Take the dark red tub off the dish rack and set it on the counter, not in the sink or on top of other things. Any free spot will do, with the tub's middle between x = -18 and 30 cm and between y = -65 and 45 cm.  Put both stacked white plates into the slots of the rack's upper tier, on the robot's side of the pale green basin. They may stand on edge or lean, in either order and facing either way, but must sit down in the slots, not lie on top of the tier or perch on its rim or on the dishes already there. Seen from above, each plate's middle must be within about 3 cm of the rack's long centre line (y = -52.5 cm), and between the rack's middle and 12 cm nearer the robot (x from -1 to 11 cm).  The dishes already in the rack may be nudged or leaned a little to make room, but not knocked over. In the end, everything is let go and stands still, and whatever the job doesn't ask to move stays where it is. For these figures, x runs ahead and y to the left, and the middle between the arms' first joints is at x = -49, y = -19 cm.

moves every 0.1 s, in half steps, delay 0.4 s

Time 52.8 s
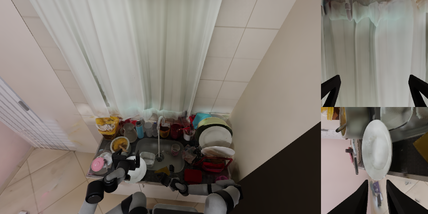C547 R495785343428547551548587488023e602721300 L463682342509536593400501510090e418722259

R474516506497510506500
R481510510498510504500
R487508513498510502500
R489508515500508502500
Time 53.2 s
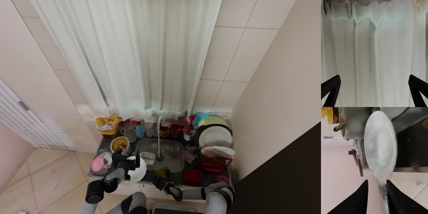C547 R487789339429544554540589480023e596731299 L463682342509536593400501510090e418722259

R493508517500508502500
R496508518500508502500
R494504519500508502500
R496506518500508502500
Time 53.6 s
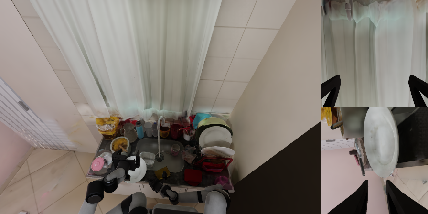C547 R481791337429543556536590475023e591737298 L463682342509536593400501510090e418722259

R500504520502506500500
R506504522504506498500
R508500523504504498500
R508502521
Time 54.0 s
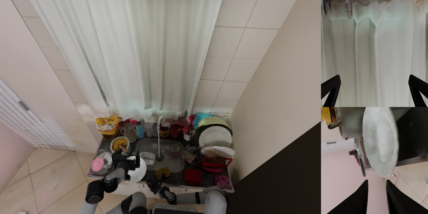C547 R479792336430543557533590472023e589739297 L463682342509536593400501510090e418722259

R508502519
R508500521
R505500516
R503500510
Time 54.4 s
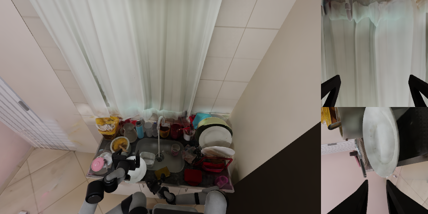C547 R478793336431543558532590472023e588740297 L463682342509536593400501510090e418722259

R503500506
R500498504
hold
hold
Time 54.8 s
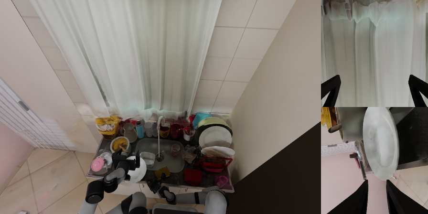C547 R479793338431543559532590472023e588740297 L463682342509536593400501510090e418722259

hold
hold
R492518503
R487536507
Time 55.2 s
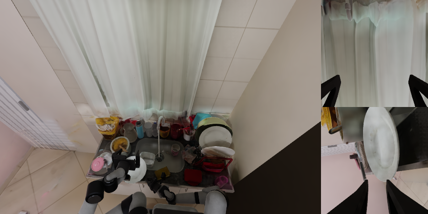C547 R479793338432543559532590472023e588740297 L463682342509536593400501510090e418722259

R482546506
R480544500
R478542502
R480540506
R478534506
R477526508
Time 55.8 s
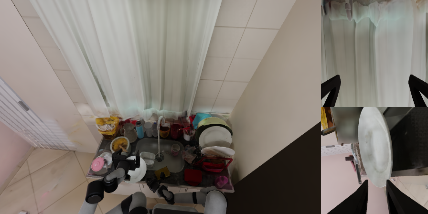C547 R477800340432543560533590474023e584743297 L463682342509536593400501510090e418722259

R475520510e473522490
R477516510e475520490
R478516506
R480514504
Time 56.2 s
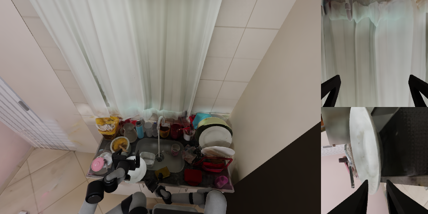C547 R474808343432543559533590473023e579746296 L463682342509536593400501510090e418722259

R487506507
R486504505
R488508503
R488506503
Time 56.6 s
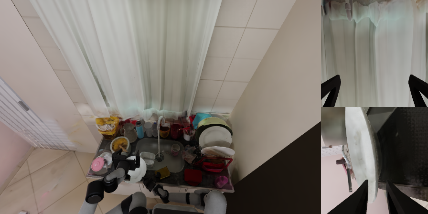C547 R470811345432543559533590473023e574749296 L463682342509536593400501510090e418722259

R486504505
R486506505
R488506505
R492504501
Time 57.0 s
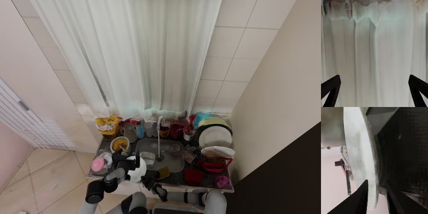C547 R468812347432543559533590473023e572750296 L463682342509536593400501510090e418722259

R496500496
R497500494
R498500496
R498500496
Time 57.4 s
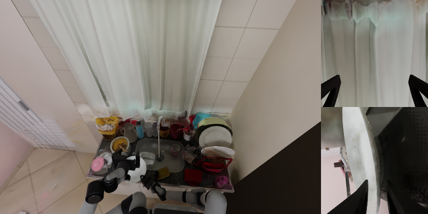C547 R466813349432543559533590473023e569750297 L463682342509536593400501510090e418722259

R498500496
hold
hold
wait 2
R500500500500500500476
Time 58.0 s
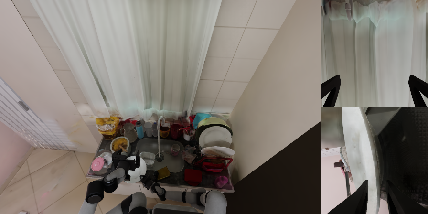C547 R466813349432543559533590473023e569750297 L463682342509536593400501510090e418722259

R500500500500500500476
R500500500500500500491
hold
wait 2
R498482498
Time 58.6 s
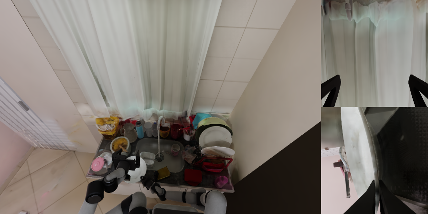C547 R466814349432543559533590472004e569750297 L463682342509536593400501510090e418722259

R498464498
R498444498
R500432502
R508438501502490498496
R514446501502482496496
R518466504503482494496
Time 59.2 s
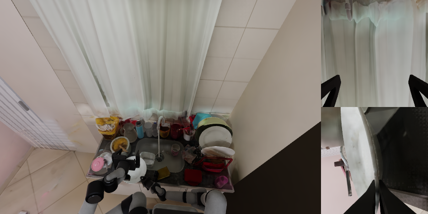C547 R466810347432544559533590471004e571749297 L463682342509536593400501510090e418722259

R514480505503484494496
R510488501500484496496
R510486499500484496496
R508484503502486496496
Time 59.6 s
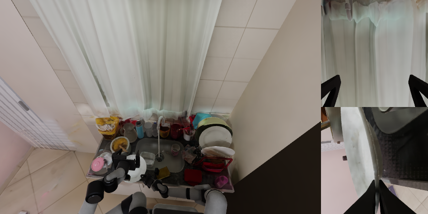C547 R468800348429545554537589474004e576744301 L463682342509536593400501510090e418722259

R503486506504494500496
R498488504
R496488502
R494488501
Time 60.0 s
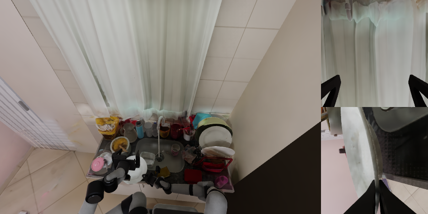C547 R471799347425548546543587478004e580740303 L463682342509536593400501510090e418722259

R492488501
R494488503
R494490503
R496494502
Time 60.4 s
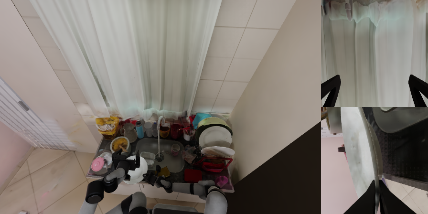C547 R472799347425549545544587479004e581738304 L463682342509536593400501510090e418722259

R498496502
R498496502
R498496502
hold
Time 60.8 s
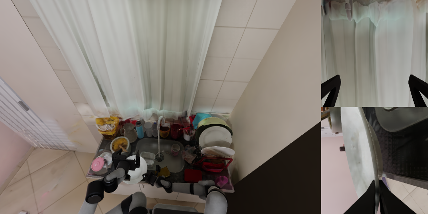C547 R471798347424548544543588479004e581738304 L463682342509536593400501510090e418722259

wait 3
R512496503499484494496
R526494502499468488496
R541494510501464484496
R547500514502466482496
R545504510502466482496
R543502510501466484496
R541498514503466484496
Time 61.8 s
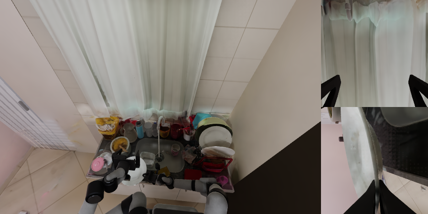C547 R472796347420550533548587487004e583733307 L463682342509536593400501510090e418722259

R542496516503466484496
R536492517505466484496
R534490517504466482496
R534486519504468482496
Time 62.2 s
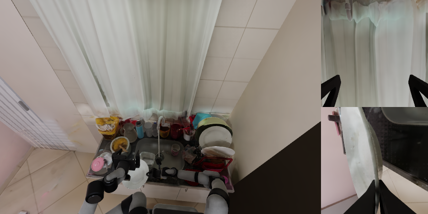C547 R479795347419558512559581503004e585723313 L463682342509536593400501510090e418722259

R534484521506468481496
R534480525508468481496
R535478527508470479496
R535470533508472477496
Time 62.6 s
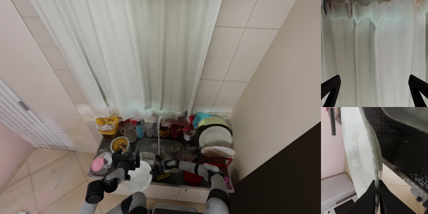C547 R486793349426567494565573521004e582713318 L463682342509536593400501510090e418722259

R535464535510474475496
R538452539514476475496
R540446543516476476496
R546438548518476476496
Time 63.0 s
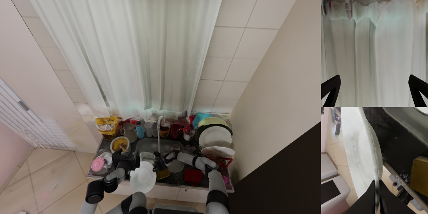C547 R492789352439577481566563541004e576704322 L463682342509536593400501510090e418722259

R553432551520478476496
R559424551522480476496
R561420551524480478496
R562416547524478480496
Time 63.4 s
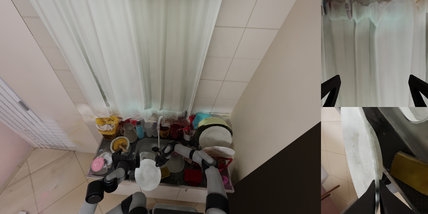C547 R498779359457587478564547560004e570693324 L463682342509536593400501510090e418722259

R569416550524480480496
R577416551526480482496
R577414547526480482496
R580416545527480484496
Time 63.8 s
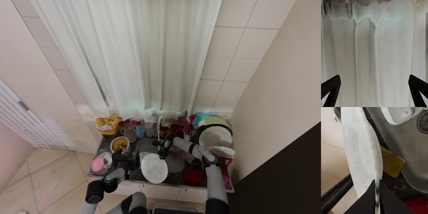C547 R507765367473595485556528578004e568680322 L463682342509536593400501510090e418722259

R581416549529480483496
R581414547529480485496
R581414547531480485496
R582414545531480487496e544458448
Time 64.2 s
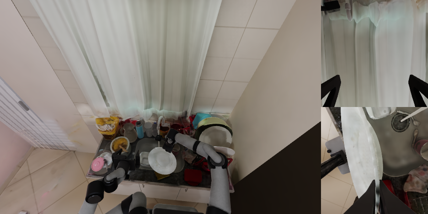C547 R518748375486599498542508590004e571666316 L463682342509536593400501510090e418722259

R584412545531480487496e546464448
R584414543529482489496
R584414541531482487496
R590422536529484489496
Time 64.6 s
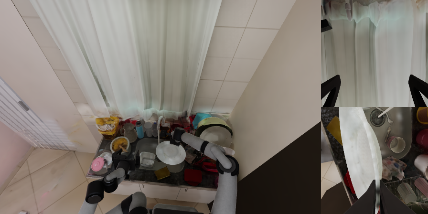C547 R530733382494599515523487596004e575654307 L463682342509536593400501510090e418722259

R593428534525488492496
R599450525518498494496
R598468517510506497496
R590480514506508497496
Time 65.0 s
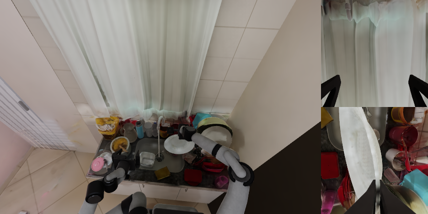C547 R543718389497595532503468595004e583648297 L463682342509536593400501510090e418722259

R594482514506512497496
R598484513504514500496e532510481
R601490511502516502496e535514483
R575492509504514502496
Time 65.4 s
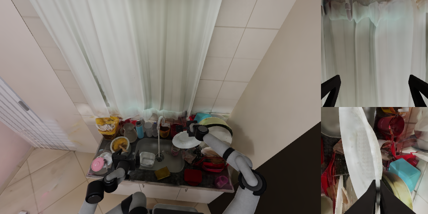C547 R557711391498592539496461592004e589646290 L463682342509536593400501510090e418722259

R573494507502512500496
R581494509502510500496
R597498509502512500496
R579496507502514500496
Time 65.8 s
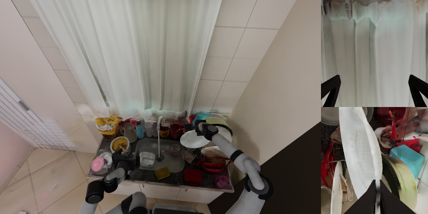C547 R571710392501592539501461592004e594648287 L463682342509536593400501510090e418722259

R575500507502512500496
R579504509502508502496
R585508510500508502496
R597508509500510500496
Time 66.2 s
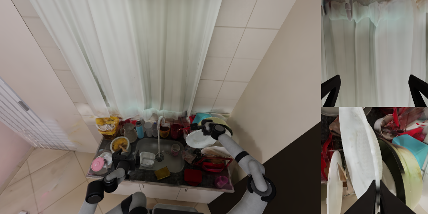C547 R582711392503593537504462593004e596650286 L463682342509536593400501510090e418722259

R587504512502508500496
R577504511502506502496
R555500507502506502496
R551498505504506500496
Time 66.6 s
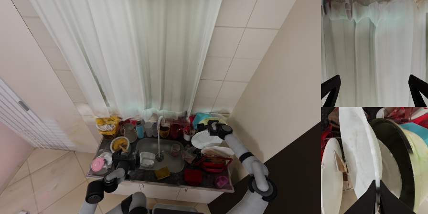C547 R593714393503594535505465594004e599652286 L463682342509536593400501510090e418722259

R547496508504506500496
R553496507504506500496
R549496504504506500496e514512499
R541496504504506502496
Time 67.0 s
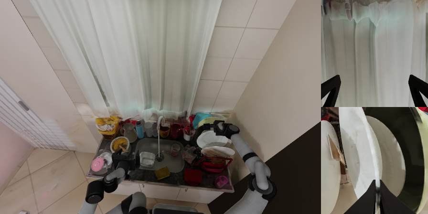C547 R603716394503594533506467594004e601654288 L463682342509536593400501510090e418722259

R538496503502506502496
R536500501
R539496505504506500496
R534496503504506500496
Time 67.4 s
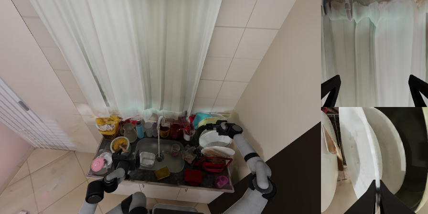C547 R608717395503594533506467594004e602656289 L463682342509536593400501510090e418722259

R532496503504506500496
R526494502504506500496
R522492502504506500496
R522490502504506500496
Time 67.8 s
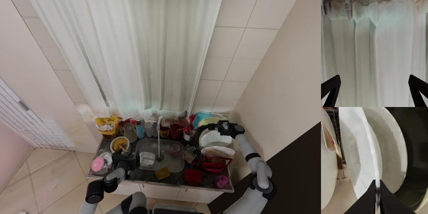C547 R611718395502595532506468594004e603657289 L463682342509536593400501510090e418722259

R522490502504506500496
R522490502504506500496
R516492503
R510494501
R506494501
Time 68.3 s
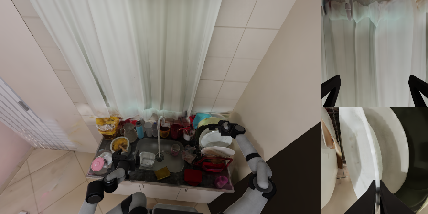C547 R612719395503595532506468594004e603658289 L463682342509536593400501510090e418722259

R504496502
R502496502
R500496502
hold
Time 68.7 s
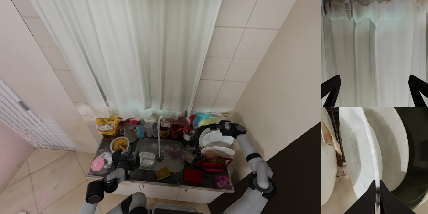C547 R614718395503595532507467594004e603658289 L463682342509536593400501510090e418722259

hold
hold
hold
hold
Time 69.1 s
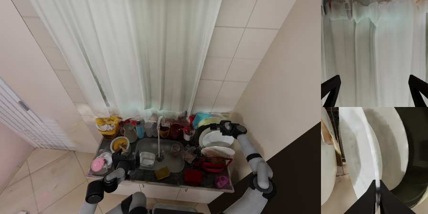C547 R614718395503594533508467594004e603658289 L463682342509536593400501510090e418722259

R500506500
R500512498
R500514498
R499520494
R497528494
R497528494
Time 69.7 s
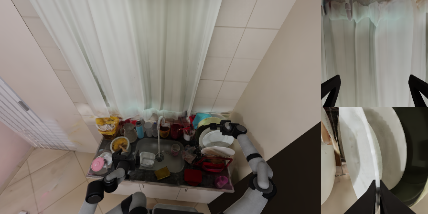C547 R614717396504594534508466594004e603658289 L463682342509536593400501510090e418722259

R497528494
R497526494
R495526494
R497526494
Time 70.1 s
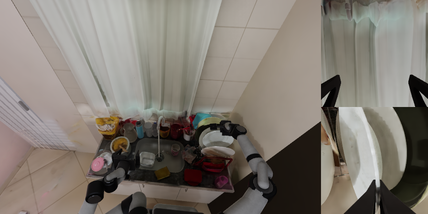C547 R615719396504594535508465593004e603658289 L463682342509536593400501510090e418722259

R497528494
R497528494
R497528492
R497528494
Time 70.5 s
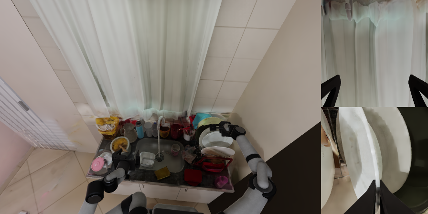C547 R614721396504594535508465593004e603659289 L463682342509536593400501510090e418722259

R497524494
R497526494
R497526494
R497528494
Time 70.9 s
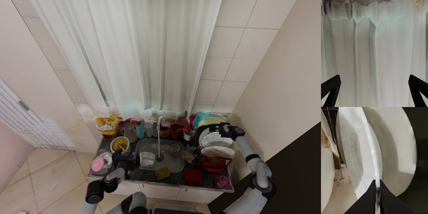C547 R614724396504594535508465593004e604659290 L463682342509536593400501510090e418722259

R498528496
R496528496
R496526496
R496522496
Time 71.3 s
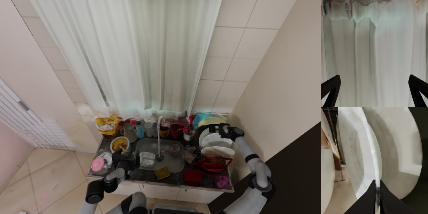C547 R615726396504594534508466594004e604660290 L463682342509536593400501510090e418722259

R494520497
R494520497
R496520496
R496520496
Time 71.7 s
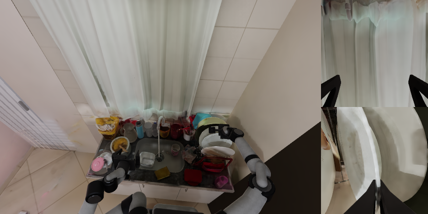C547 R615728396504594534508465593004e604661290 L463682342509536593400501510090e418722259

R496520496
R496516496
R498516496
R498512498498500500514
R500506500500500500514
R501494492498500500511
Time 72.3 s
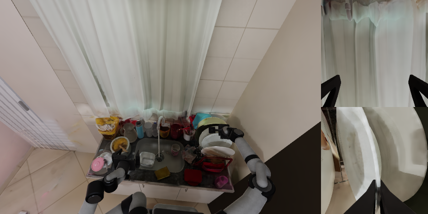C547 R615728396504594535508465593004e604661290 L463682342509536593400501510090e418722259

R499482484
R494472474
R495474466
R495482444
R495488426494500501500
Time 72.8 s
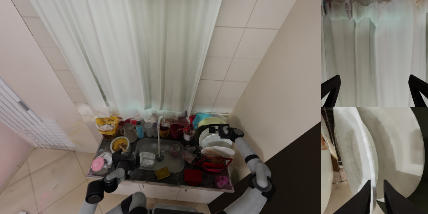C547 R615726396504593536508464593016e604660289 L463682342509536593400501510090e418722259

R499496448
R501498450
R496510430
R492512438
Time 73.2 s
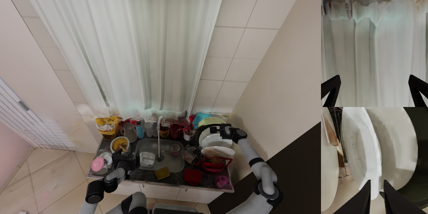C547 R613720389504593537507463593016e605656282 L463682342509536593400501510090e418722259

R501506444
R496510432
R492516438
R501522450
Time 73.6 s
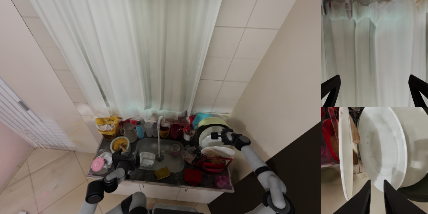C547 R612719378504593535507464593016e607653271 L463682342509536593400501510090e418722259

R497532448
R496550456
R502552476
R502550496
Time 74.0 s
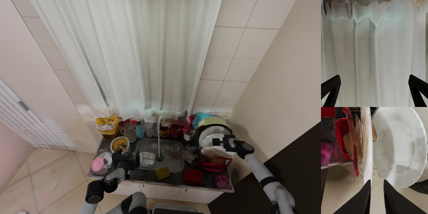C547 R612719368504593536508464593016e608652261 L463682342509536593400501510090e418722259

R498554504492500501500
R501540516494500501500
R501524528e507512537
R499512534
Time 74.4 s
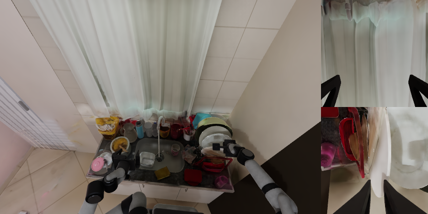C547 R612724363503593537508462592016e608653258 L463682342509536593400501510090e418722259

R503516530494500501500
R504522524492500501500
R501518528492500501500
R495514529494498501500
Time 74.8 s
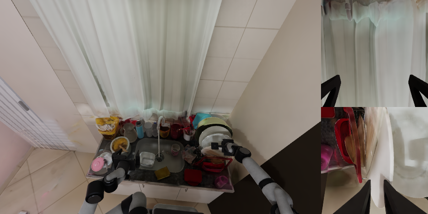C547 R612728369503592538508462592016e609655263 L463682342509536593400501510090e418722259

R496518524492498501500
R495518516492498501500
R495514512494498501500
R493504491494498501500
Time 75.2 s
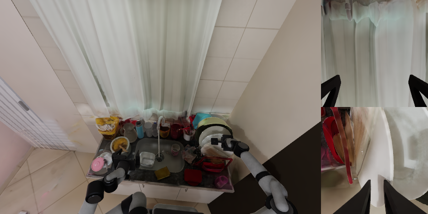C547 R614728376505593538510462592016e609656270 L463682342509536593400501510090e418722259

R494496472494498501500
R493488463494498501500
R498486456
R499498468
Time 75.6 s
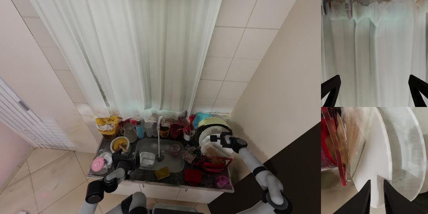C547 R614729381505593537509463592016e609657274 L463682342509536593400501510090e418722259

R498508482
R497516486494500501500
R497518488494500501500
R497516488494500501500
